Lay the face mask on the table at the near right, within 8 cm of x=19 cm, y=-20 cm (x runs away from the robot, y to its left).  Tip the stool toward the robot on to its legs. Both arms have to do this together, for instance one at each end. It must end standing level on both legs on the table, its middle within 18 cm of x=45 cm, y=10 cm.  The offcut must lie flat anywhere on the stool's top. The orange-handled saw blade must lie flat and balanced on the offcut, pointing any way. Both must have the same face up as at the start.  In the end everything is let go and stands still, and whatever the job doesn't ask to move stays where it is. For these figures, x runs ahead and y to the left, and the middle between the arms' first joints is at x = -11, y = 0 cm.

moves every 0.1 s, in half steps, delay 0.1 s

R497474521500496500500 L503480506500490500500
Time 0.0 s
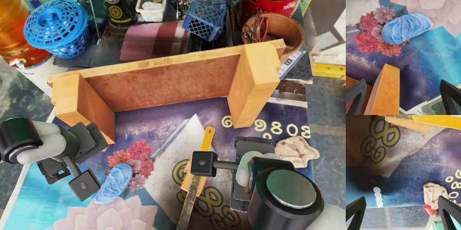C566 R528634271501600502516497599089e573547209 L440636282500600498419499442089e372548235

R493448544500492500500 L511458508500482500500
R491418570504490499492 L517428516502470500493
R488408577502488502492 L520406523502462500493
R485412585500486502490e476462540 L522400537502456500490e520454511
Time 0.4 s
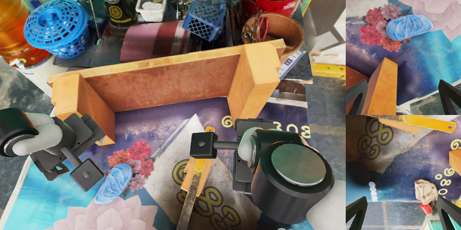C566 R527621281501600501511499599081e571544213 L442625285500600498433498426082e373544236

R486422591500486500495e473470549 L523406545502452500494e528458522
R480438602500486500494 L523424565504450501493
R475452611502484502500 L525440579504452501500
R478476615502484500495 L523468592502454500500
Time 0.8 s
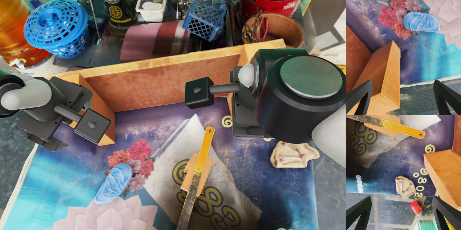C566 R526609301500600501503499600073e566541224 L444609298499600500465500406073e379540242

R476492613500486500500 L525486593500456498500e556516572
R474500616500486500500 L522496602500456498495e564516571
R472504614498486500500e430516582 L523498604502458500495
R471512612498486502495e418514582 L528510597500464500495
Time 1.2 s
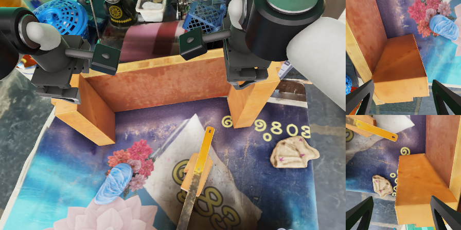C566 R524609324500600500495500600070e556546240 L446608319499600500498500400068e390544255

R469512612500486500495 L529516595500470498500
R470516590502490500500 L528522572500484498500
R470530564 L524528551e547512529
R476530526 L518524521e526502512
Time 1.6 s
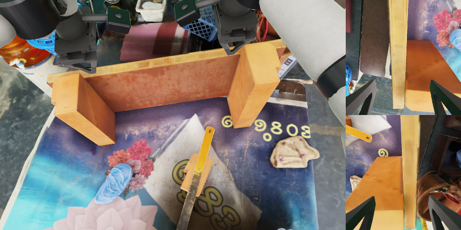C566 R521612343500600501489499599066e542550252 L449612335499600499514499401066e400548264

R489512508e479496509 L511510506
R490496502e490488502 L510496500
R497492505 L506498501
R494494503 L506502499
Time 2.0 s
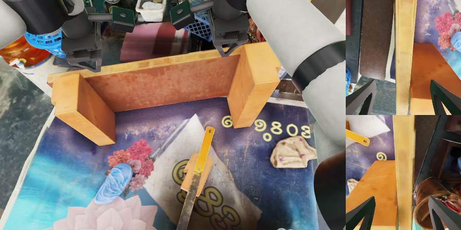C566 R520614343500600499489501599066e538551254 L449613336499600499514499401066e403549265

R494498501 L508502499
R496498501 L506502499
L504502497
hold
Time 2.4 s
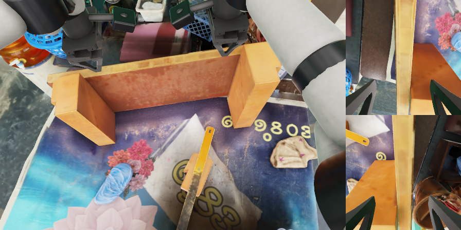C566 R520614343500600499489500599066e538551254 L449613336499600500513500401066e403549265

hold
hold
hold
R498532500 L498532500
R498562500 L500562500
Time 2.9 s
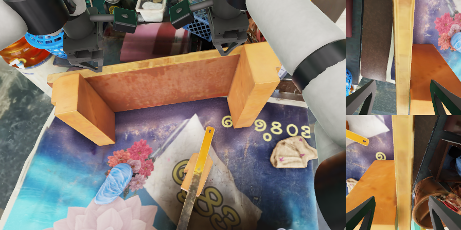C566 R519614344500600501489499599066e538552255 L450614337499600501513501401066e403550266

R502586498498500500493 L501586496498500498493
R505596493496500499493 L501588496498500500493
R503582495498502498493 L498576500500500500494
R500568498 L500564502
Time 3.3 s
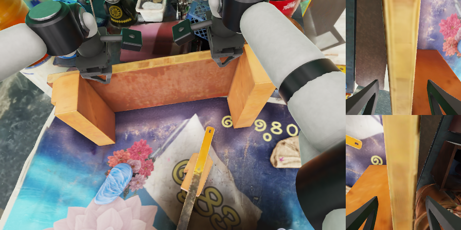C566 R520630344500600500489500599058e536558256 L450630336499600500512500401058e403557267

R498540500500500500460 L502536502500500500460
R500516500500500500460 L500512502500498500460
R502500502500500500460 L501496504502500500460
R504500499498500500474 L502496502500500500474
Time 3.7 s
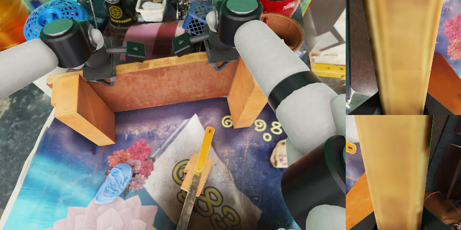C566 R519636344499600500489500599027e535561256 L450636335499600500512500401027e404561267

R506500499498502500474 L500496502500498500474
R504500497498502500474 L500496502500498498474
R504500497 L502496502
Re494492501
